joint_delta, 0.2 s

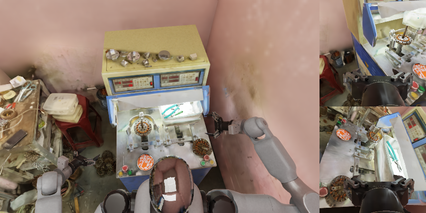R joints -122 0 108 115 35 -3 -61, 433 -217 259, 41 63 -66, 81 8 58, 101. L joints 138 -49 -111 -123 -58 30 46, 293 439 164, 73 -32 -60, -39 -92 2, 101. Camera -92 29 1226, 56 2 -83, 2 -100 -1

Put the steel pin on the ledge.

R586370441480446570469500
